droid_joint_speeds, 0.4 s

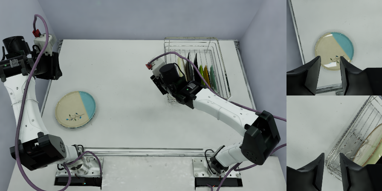R joints 43 84 65 -19 17 -10, 334 -64 201, 74 31 -59, 56 -77 31, 28. L joints 23 77 92 -65 23 25, 307 378 308, 69 -13 -72, -18 -98 0, 36. Camera -164 16 962, 49 1 -87, 1 -100 0

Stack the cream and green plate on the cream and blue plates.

[-0.28, 0.14, 0.43, -0.53, -0.01, 0.40, 0.68, 0.00, 0.00, 0.00, 0.00, 0.00, 0.00, 0.59]
